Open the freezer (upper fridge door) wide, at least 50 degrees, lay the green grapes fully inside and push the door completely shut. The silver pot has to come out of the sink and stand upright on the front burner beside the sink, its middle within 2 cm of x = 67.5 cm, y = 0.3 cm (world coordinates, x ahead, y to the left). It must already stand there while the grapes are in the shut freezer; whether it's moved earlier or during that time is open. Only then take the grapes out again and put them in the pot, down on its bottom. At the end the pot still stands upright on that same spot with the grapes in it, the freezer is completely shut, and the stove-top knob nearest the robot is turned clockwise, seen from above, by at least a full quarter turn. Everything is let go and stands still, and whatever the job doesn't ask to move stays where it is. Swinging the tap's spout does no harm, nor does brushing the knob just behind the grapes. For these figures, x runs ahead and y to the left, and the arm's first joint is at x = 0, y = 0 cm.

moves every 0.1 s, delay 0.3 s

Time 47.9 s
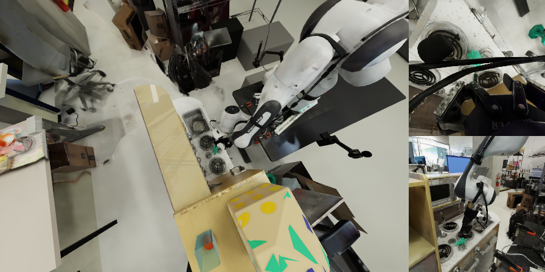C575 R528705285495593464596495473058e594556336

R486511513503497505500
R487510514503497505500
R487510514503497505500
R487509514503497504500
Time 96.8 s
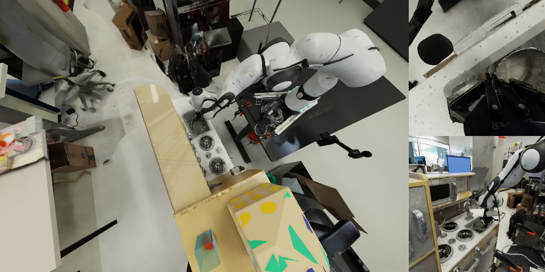C575 R488737357499600493487493401006e579596357

R514422501
R517441501
R520462501
R520480501
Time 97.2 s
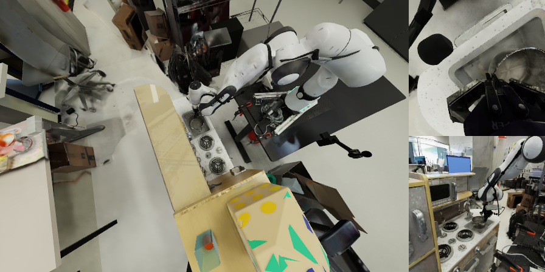C575 R484723357497600492487492401006e579587357

R518491502
R515494502
R512492502
R509491501
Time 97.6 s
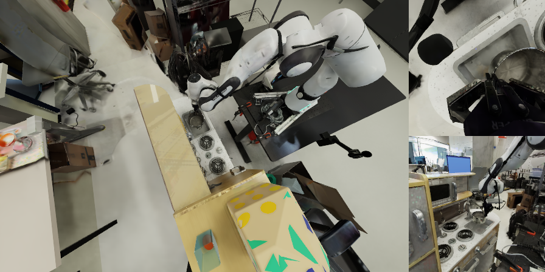C575 R484712357498600492487491401006e581577357

R508492500
R506496500
R504500501
R501503501
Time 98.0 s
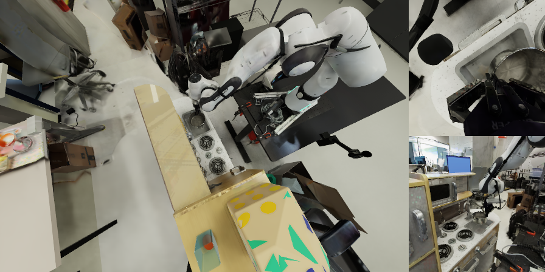C575 R487711357500600493487493401006e582575356

R499504501
R498503500
R497502499
R496502499
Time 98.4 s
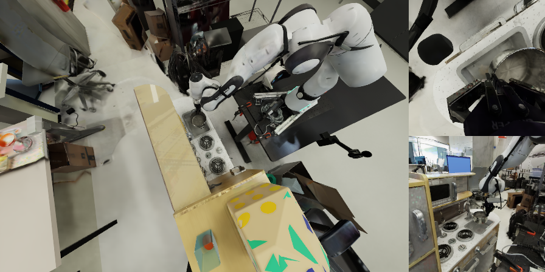C575 R489710357500600494487494401006e582573355

R497502499
R497502499
R497502499
R497502499
R497502499
R497502499
R497502499
R497502499
R498502499
hold
R506500486
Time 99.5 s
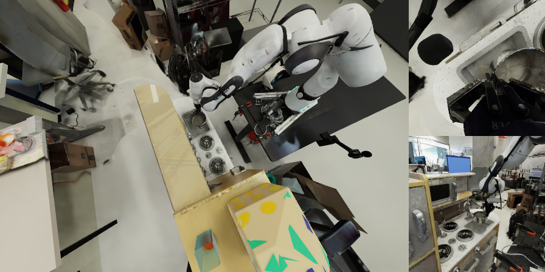C575 R489710357500600494486494401006e582573355

R513499473
R517498463
R523498457
R528496455
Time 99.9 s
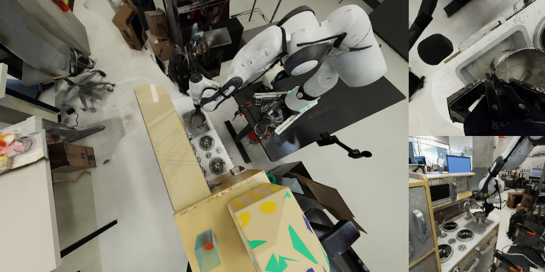C575 R488711356499600493487493401006e582574354

R529493458
R531490460
R531487461
R531487463
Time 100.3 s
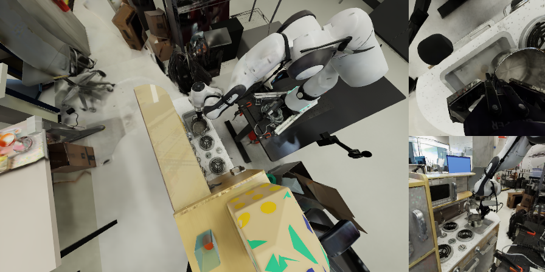C575 R491713343499600493488493401006e583573349

R532488462
R531489464
R529490469
R526493475
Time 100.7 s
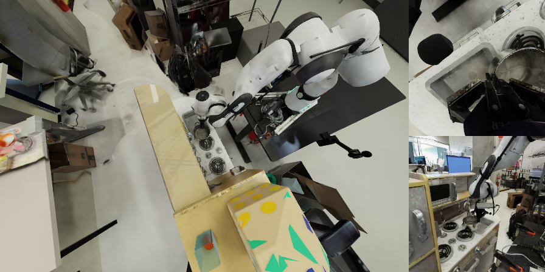C575 R497713330499600493488493401006e585571342

R522495481
R519496486
R516499492
R513501496
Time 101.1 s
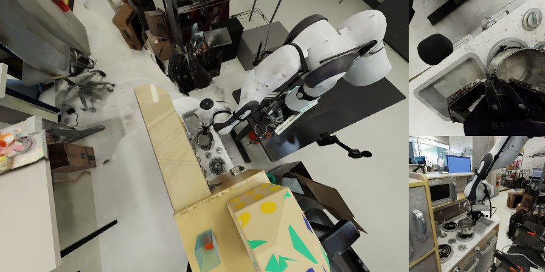C575 R502713319499600493488493401006e588569337

R511503499
R510502500
R508504501
R508506501
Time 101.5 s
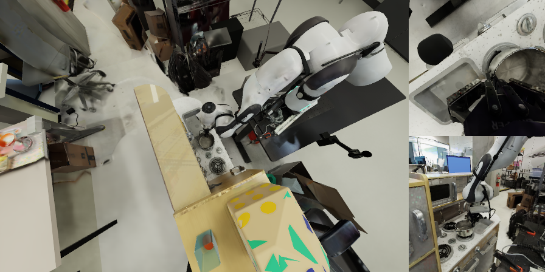C575 R504714315499600493488493401006e588569335

R507507500
R506507500
R505504500
R505502500
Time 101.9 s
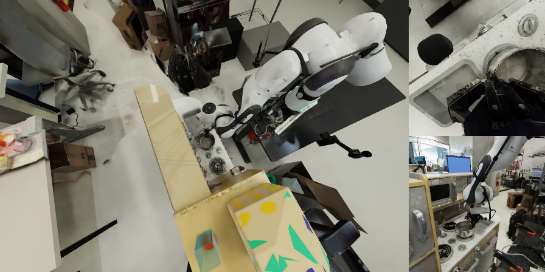C575 R505716315500600493487493401006e588570335

R505502500
R505502500
R505502500
R505502500
R505502500
R505502500
R505502500
R505502500500500500522
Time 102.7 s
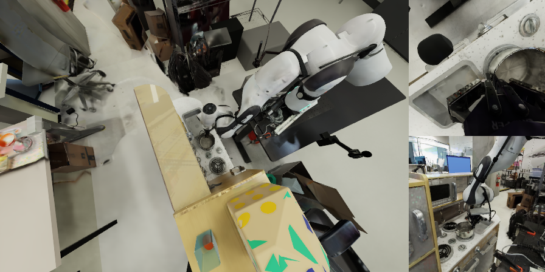C575 R505717315499600493487493401006e588571335

R505502500500500500522
R505502500500500500521
R503500501500500500512
R501497501
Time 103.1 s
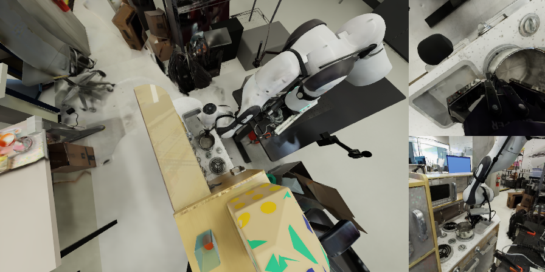C575 R506717315499600493487493401011e588571335

R499496501
R499496501
R499496501
R500496501
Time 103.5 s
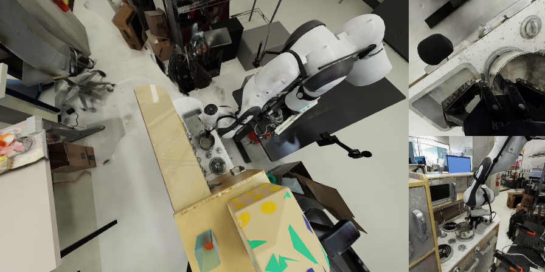C575 R507718315499600493487493401027e588571335

R500496501
R500496501
R501497501
R503475500
R505452499
R519438491500495501516
R534431484500491502516
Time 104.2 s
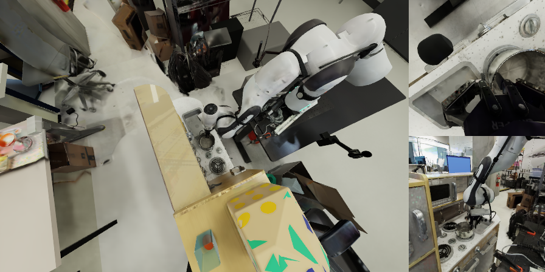C575 R506717315498600493487493401027e589569335

R551434477500487504514
R560440474500484505505
R564445473499482507500
R564447474499481507500
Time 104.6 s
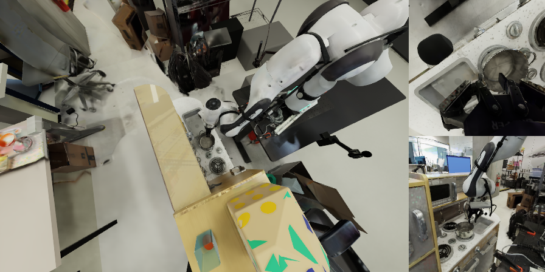C575 R508701312496600491490491401041e594558336

R562446475499481508500
R559445476500481508500
R558444475499481509500
R557444473499481509500
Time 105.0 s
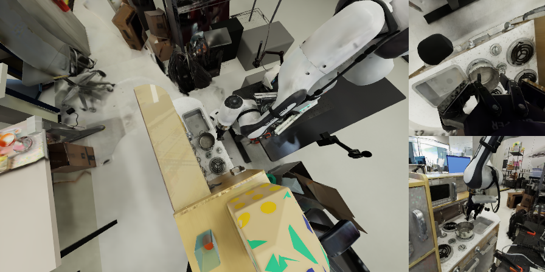C575 R524686301492599488505488401044e607541336

R555445471499482509500
R553446469500483509500
R550448464500484510500
R548449459500486510500
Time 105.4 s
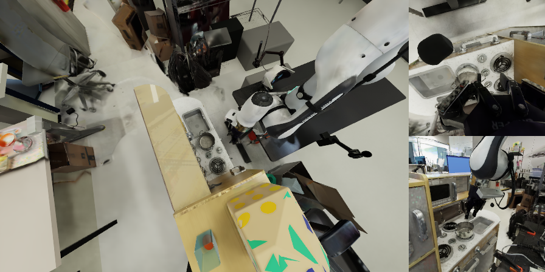C575 R539672293487598485519487403044e620529338

R540457461500490509500
R532464463500493507500
R525469466500494506500
R515478476501496505500
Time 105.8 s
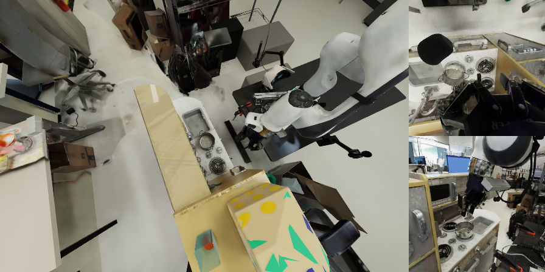C575 R557656280482597481538489408044e637520344

R513481474502497504500
R513482470503498504500
R515480463503498505500
R511482466502498504500
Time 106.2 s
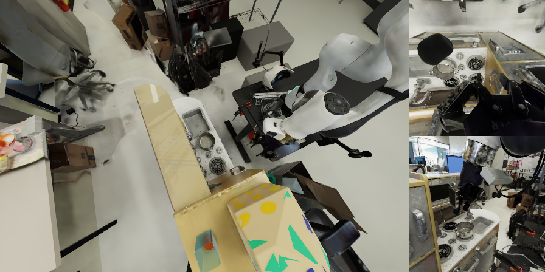C575 R565648270477595479543491410044e644517347

R509481463503498504500
R508481461503499504500
R509480456504499505500
R506483463503499504500
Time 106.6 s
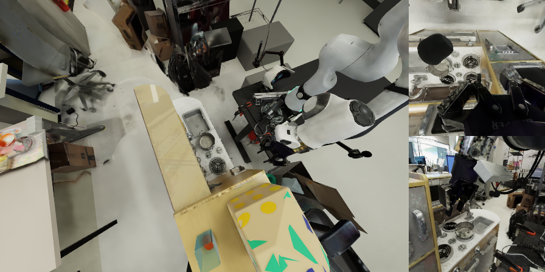C575 R571644262474595480545493411044e646517348

R499494461503499504500
R491503462503499504500
R486510462503499504500
R486512468503499503500
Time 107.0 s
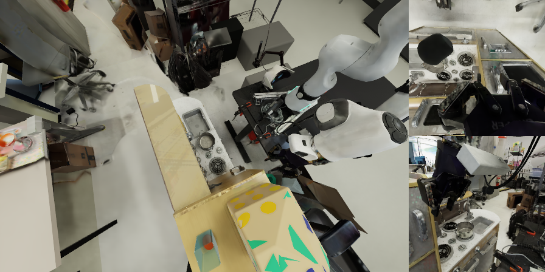C575 R576639252472594481546496412044e647517346

R484515474503500502500
R483515479
R482514481
R482512483
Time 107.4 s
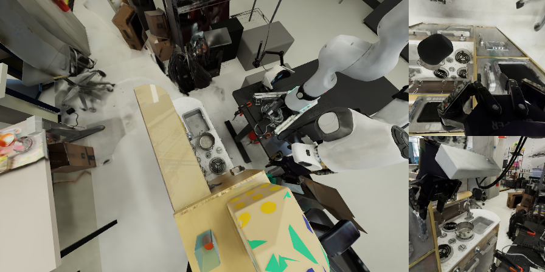C575 R576641246470594482547498412044e645519342

R482511484
R483510485
R483510486
R483510486
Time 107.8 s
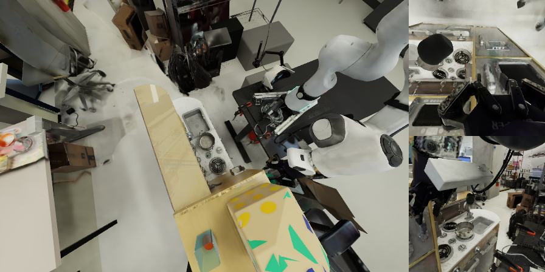C575 R574644243470594483546499411044e642520338

R484509486
R486506486
R488504486
R489502487499499503500
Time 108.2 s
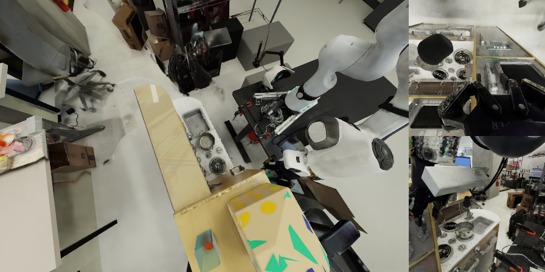C575 R572647243470594484546500411044e640522336

R489502487499499503500
R490502488
R491503490
R494503492
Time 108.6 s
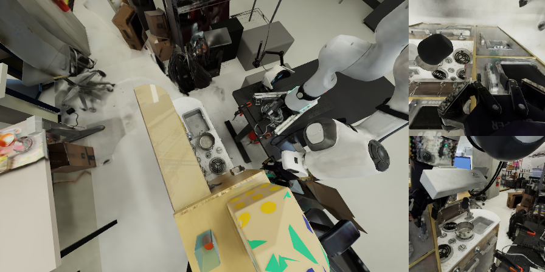C575 R571647242470594484546500411044e639522335

R497502495
R500500498
hold
R502498501
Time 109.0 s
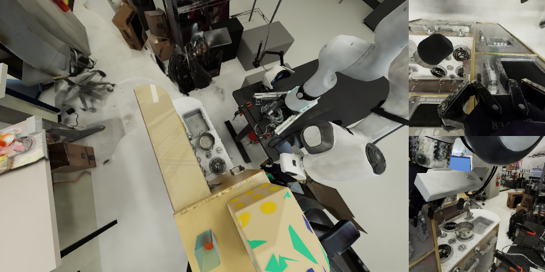C575 R568648240468593483547500412044e638523333

R501498502
R501498502
R501498502
R501498502
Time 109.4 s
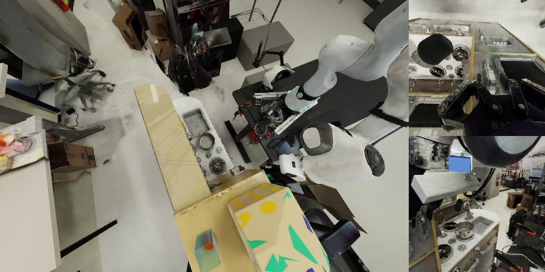C575 R568648239468593483547500412044e637524332

R501498502
R501498502
R501498502
R501498502
R501499502
R502500502
R502501503
R502501503
R501501502
R501500502
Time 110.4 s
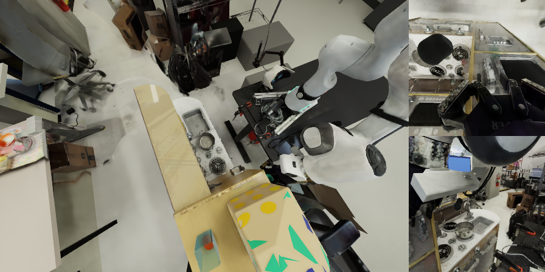C575 R568648238468593483547500412044e638524332

hold
hold
hold
hold
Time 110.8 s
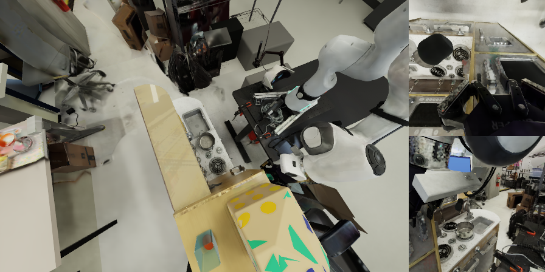C575 R569648239468593483547500412044e638524333

hold
R500500500500500500460
R500500500500500500460
R500500500500500500460
R500500500500500500468
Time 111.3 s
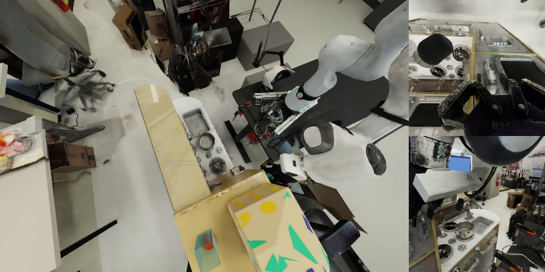C575 R569648239468593483547500412042e638524333

R499500500500500500477
R498500501501500500479
R498500501501500500479
R498500501501500500479
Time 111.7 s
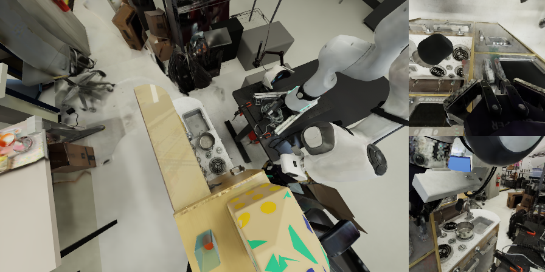C575 R569648239468593483547500412020e638523333

R498500501
R498500501
R498500501
R498500501
R503501502501502500490
R508501504501505500490
R522500507501513500490
R536501509500519500490
R532501508500516499490
R536501506499516499490
R535501504499515500490
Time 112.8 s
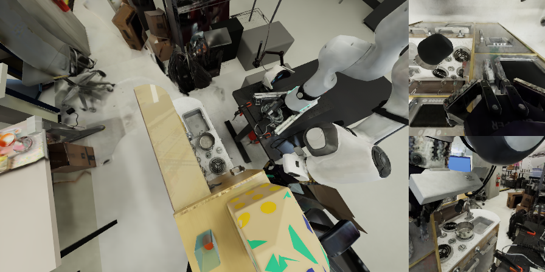C575 R571648240467593486541501409020e639523333

R535501503499515500490
R528501502499511500490
R525501501499509500490
R523501500499507500490
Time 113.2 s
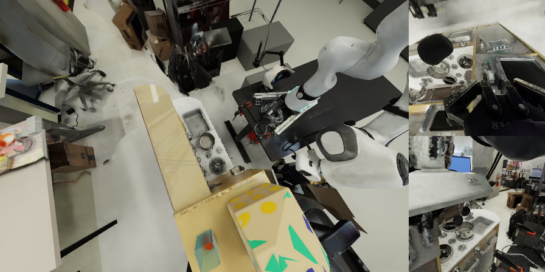C575 R579648241465593491527501404020e643522334

R522501500499507500490
R521501499499506500490
R520501499499506500490
R520501499499505500490
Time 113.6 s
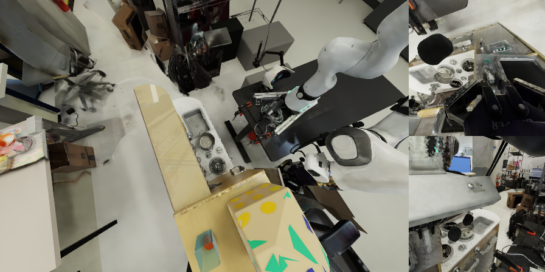C575 R585648241464593495515501401020e645521334

R520501499500505500490
R520501499500505499490
R517501499500503499490
R514501499
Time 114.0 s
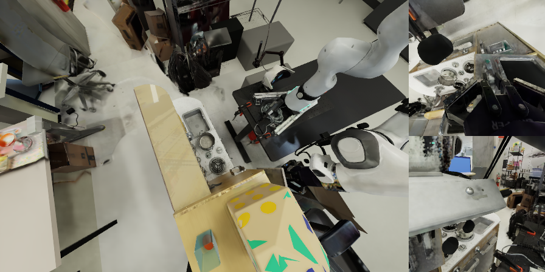C575 R588648241464593497509500400020e646521334

R512501499
R512501499
R512501499
R511501500
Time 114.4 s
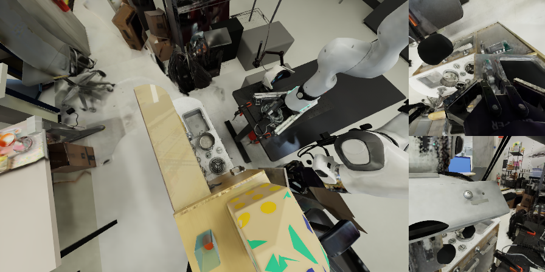C575 R590648241464593498505500400020e647521334

R510501500
R510501500
R510501500
R510501500
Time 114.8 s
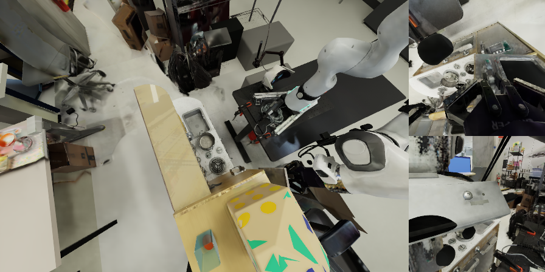C575 R591648241464593499505500400020e647521334

R509501500
R509501500
R504500500500499499522
R499500500500499499522
R501486501500496496521
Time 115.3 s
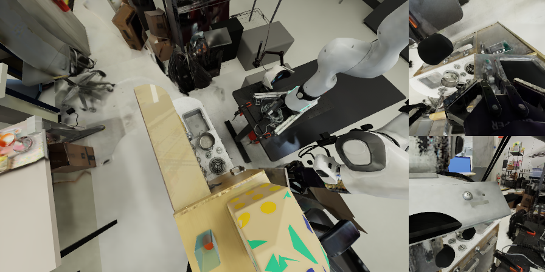C575 R591648241464593499504500400020e647521334

R503471501500492493514
R509449504501488489506
R513432508501485486500
R513421511500481490500
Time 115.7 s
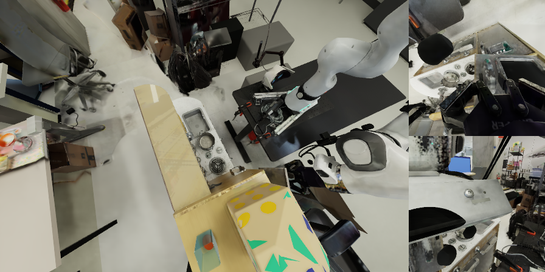C575 R591647241465594499505501400039e647520335

R510416513499478494500
R485427510498479500500
R462439507497481504500
R447464501497486506500
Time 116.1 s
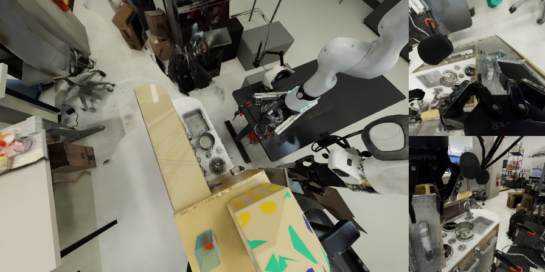C575 R594632243476597498517502401042e651517344

R442484496497490506500
R446497491497492506500
R450512485497493506500
R451523482497494506500
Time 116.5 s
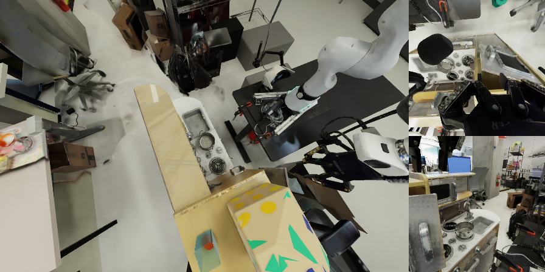C575 R587610248474596491536501407042e657515357

R454529481497495506500
R463538480498496505500
R473544481498497503500
R482537482498498502500
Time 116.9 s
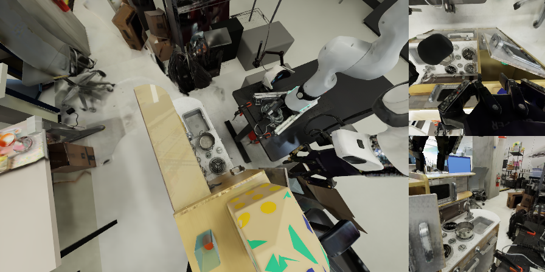C575 R576612249470595487540500408042e654515354

R487537482499498501500
R490538483
R499529479500500498500
R509520475501500494500
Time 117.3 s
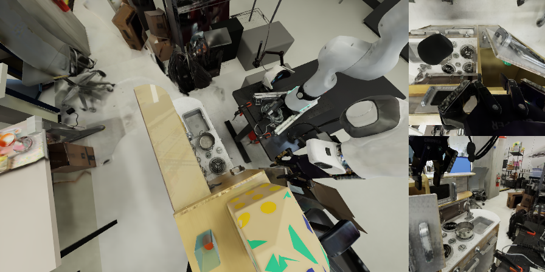C575 R571623246470594487542501409042e649517347

R522510471502499491500
R531503469504497489500
R527500472503496490500
R530501473503495491500
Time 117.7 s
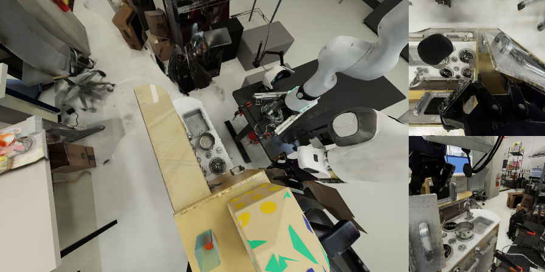C575 R574632244473596489542502409042e646518342

R531503474502494492500
R526505476502495494500
R529505473501495496500
R531504470500494497500
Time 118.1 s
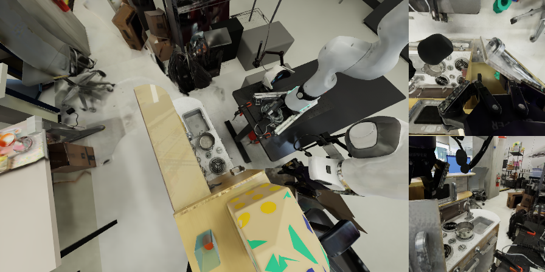C575 R585631239482598493545501411042e647519340

R526504471499495497500
R526504467499496497500
R524504466499497498500
R522504466499497498500
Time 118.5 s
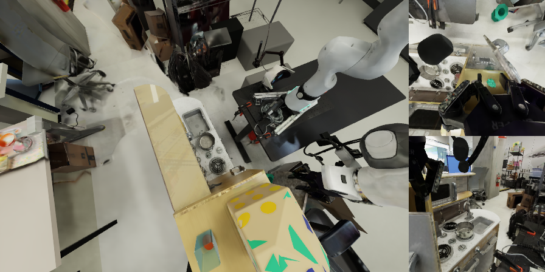C575 R595631235486599494550502414042e648519339

R514504471
R510504472
R506504473499500499500
R505504473499499499500
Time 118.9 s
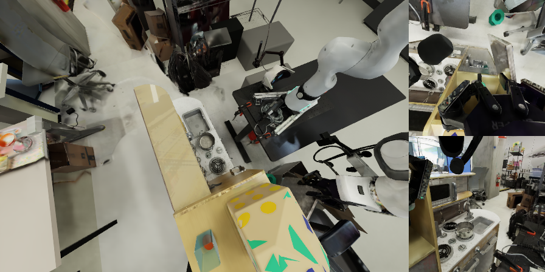C575 R604631229487599494555502416042e649519337

R504504473
R503504475
R502504476
R501504477499500499500
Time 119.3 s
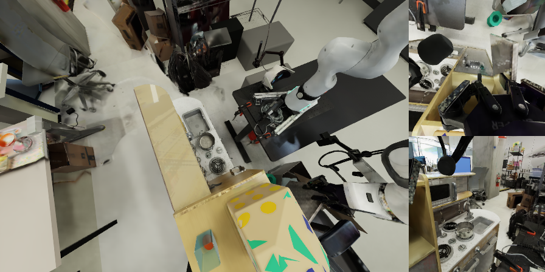C575 R607631226488599493556501417042e649520335

R501504478
R500504478
R499504480
R497504483
